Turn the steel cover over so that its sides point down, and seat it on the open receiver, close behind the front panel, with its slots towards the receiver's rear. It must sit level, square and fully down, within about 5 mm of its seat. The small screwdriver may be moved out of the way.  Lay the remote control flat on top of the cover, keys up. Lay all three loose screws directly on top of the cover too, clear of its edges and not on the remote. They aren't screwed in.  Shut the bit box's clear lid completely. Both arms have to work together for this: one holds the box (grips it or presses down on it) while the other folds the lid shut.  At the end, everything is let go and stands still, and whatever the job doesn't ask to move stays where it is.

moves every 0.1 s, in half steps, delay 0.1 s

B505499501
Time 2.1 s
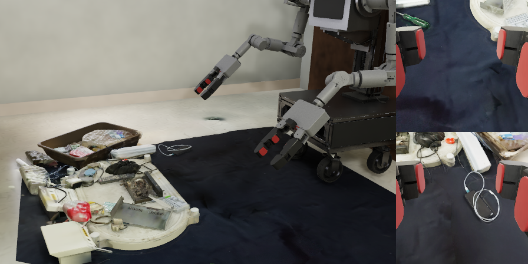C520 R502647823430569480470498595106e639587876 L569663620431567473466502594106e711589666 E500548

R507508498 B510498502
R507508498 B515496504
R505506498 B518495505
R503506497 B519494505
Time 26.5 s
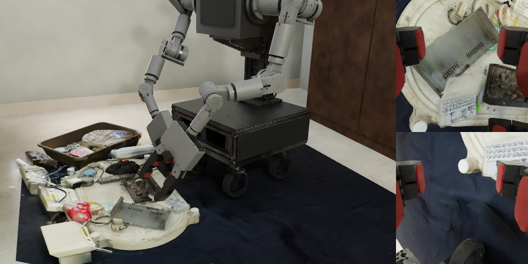C520 R475698656537575445452566558106e456572765 L450690611444582512449454573106e573587627 E500548

R502514494500498500500 L487512523507500500500
R502514497 L489512522507500500500
R502510497501498498500 L491512518506502499500
R502510497e491520496 L488508519506502499500e487518490
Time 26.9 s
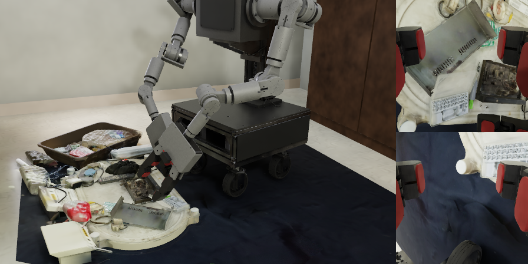C520 R476700655538575446451566558106e456576764 L448692616444581517450451571106e570590626 E500548

R501514496 L489512522508502499500
R501512496500498500500 L487510523508502499500
R502512494 L487510523507502500500
R502510494498498499500 L490510520507502500500
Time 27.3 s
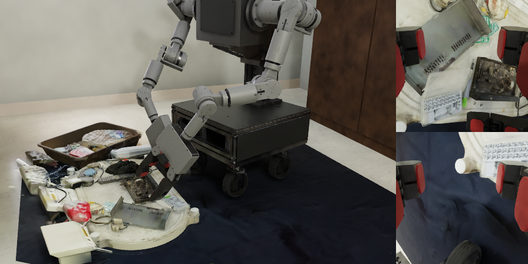C520 R476702654539575447451566557106e455579763 L445694621445580522451447569106e567592625 E500548

R502510497 L491510518
R502510497500498500500 L488510519506502499500
R500510497 L490510520507502500500
R501510496 L491508516
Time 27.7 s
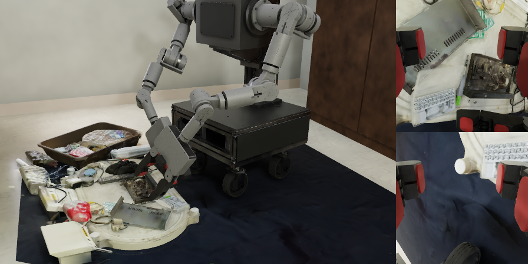C520 R476704653540575447450566556106e454582763 L443696625445579526452444567106e564594624 E500548

R501508496 L492506514504500501500
R501510498501498498500 L494508515506500499500
R501506498 L494504511
R500506497 L496506509503502500500e494498488
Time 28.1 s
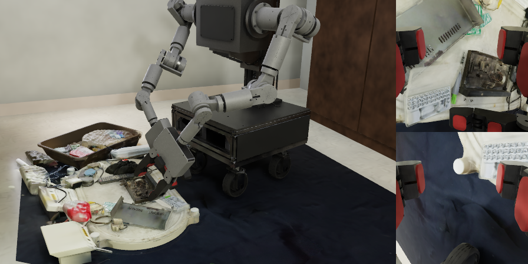C520 R476706653541575448450566556106e454585763 L442697628445579529451442566106e563596624 E500548

R501506498 L496506509e494502485
R502506497 L494504511503500500500
R501506498 L495506506503500500500
R501504498500498500500 L494504508
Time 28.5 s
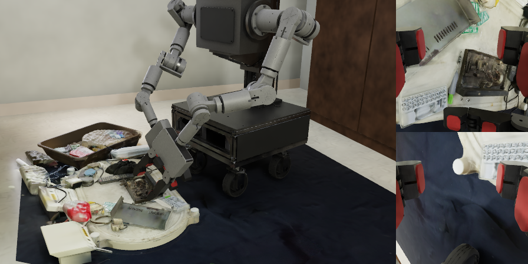C520 R477706652541575448450566556106e454586762 L441699630446578531452441565106e562597623 E500548

R500504497 L497504508503500500500
R501504498 L498504506
R501502498 L498502506503502500500
R498504499 L495502506
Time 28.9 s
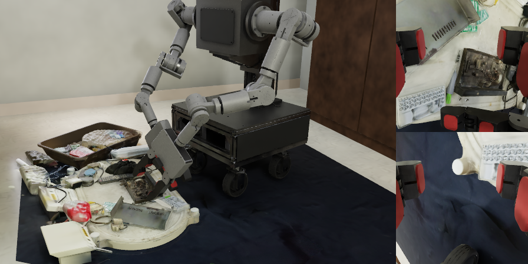C520 R477707652541575448450566556106e453587762 L441699631446578533452440564106e561597622 E500548

R500504500 L495502506
R501504498e496510499 L496502505e503510492
R500504497e496510499 L499504504503500500500e503508490
R500506500 L498504506
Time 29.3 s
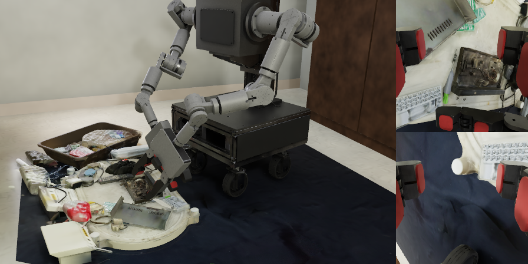C520 R477708652541575448450566556106e453588762 L439699633446577534452439563106e560597621 E500548

R501502498500498500500 L496504505
R501504498 L496502505502500501500e498508496
R498504499 L498504506
R501502498 L498502506
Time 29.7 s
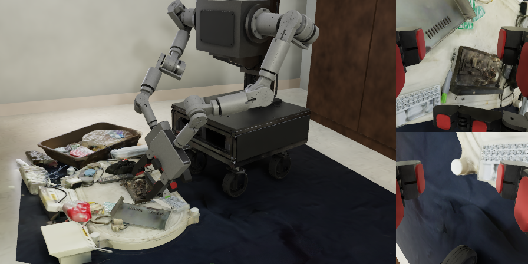C520 R477708652541575448449566555106e453589762 L439700634446577535452438562106e560598621 E500548

hold
hold
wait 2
R507508508 L498510499
R514514515 L498518499501498498500
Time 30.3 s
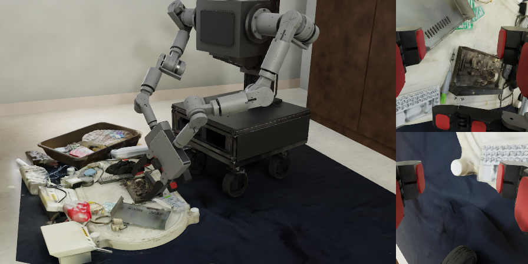C520 R477709652541575448449566555106e453589763 L439701633446577534452439563106e559598621 E500548

R512512511 L498514499
R510516513500498500500 L497514500502498501500
R514516515 L497518500502496501500
R510512510 L498514499
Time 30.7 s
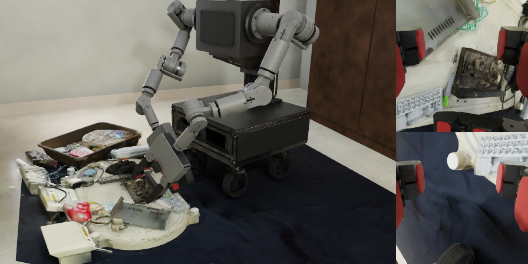C520 R480711654542575449449566554106e454592765 L438704633445577534451438561106e558597621 E500548

R512512511500498500500 L500514500
R514516515 L498518499499496502500
R510514513 L498514499
R505512506 L503518502e496496495
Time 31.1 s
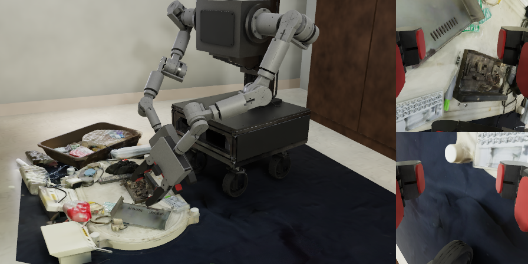C520 R483714657543575449448566554106e455594767 L439708634444576533450438560106e558598622 E500548

R504514505 L505524504e490490493
R503510502 L503516502
R504510501 L500516503
R505514504 L502524504
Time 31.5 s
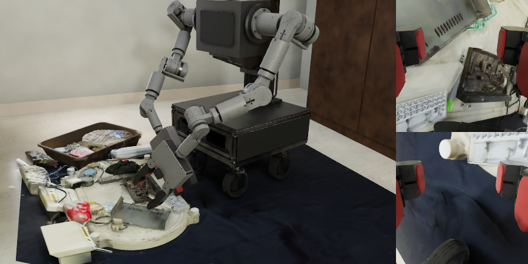C520 R483717658542575449448566554106e456593766 L439712634444577532450438560106e558597622 E500548

R503508502 L500516503
R499506502 L500506503
R498508503 L502506501
R498510503 L502508501e500506493
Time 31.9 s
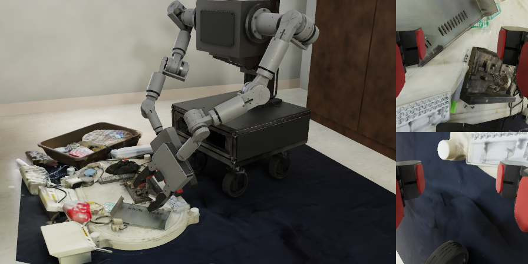C520 R483718659542575449448566554106e456594765 L439714635444576533450438560106e556597622 E500548

R498512503 L503512502
R496510502 L502510501
R495510504 L503510500e496504499
R498506503 L508498506
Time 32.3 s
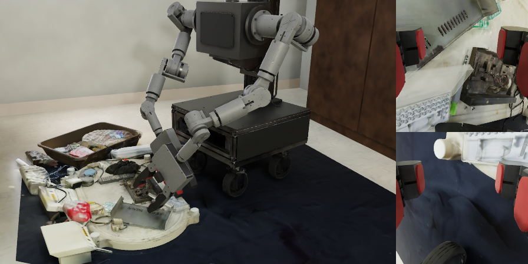C520 R483720659542575449448566554106e456595765 L440716635445577533450438560106e558600622 E500548

L513488512
L516488512
L513488510
L514486511
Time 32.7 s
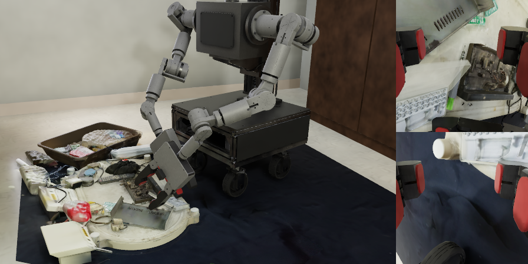C520 R483720659542575449448566554106e456595765 L442712637444576533450437560106e564603622 E500548

L516486512
L519488515
L520488517
L520488517
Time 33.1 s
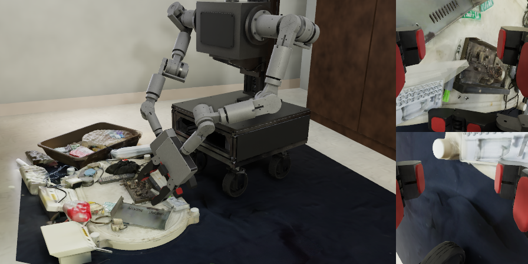C520 R483720659542575449448566554106e456595765 L445709641444576533450437560106e569606623 E500548

L513494510
L513496510
L516492515
L521492519
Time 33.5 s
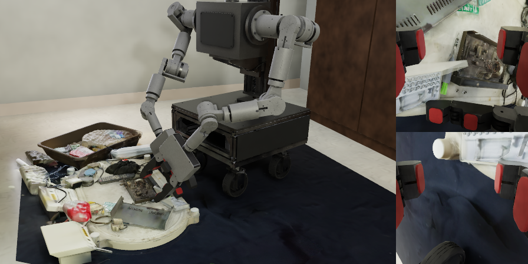C520 R483720659542575449448566554106e456595765 L448707643444576533450437560106e574609625 E500548

L522494517
L522496517
L521496519
L516500512
